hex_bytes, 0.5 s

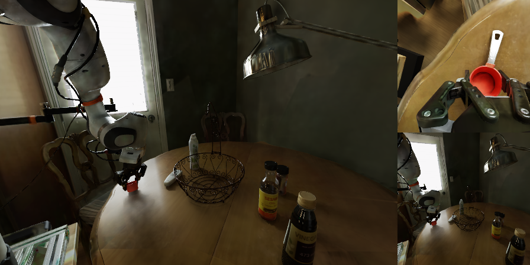R -334 425 637, -26 96 6, 61 11 79, 53. Camera 450, -1 28 96, 100 4 0

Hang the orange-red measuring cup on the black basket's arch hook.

8267EE64F800800800DAE
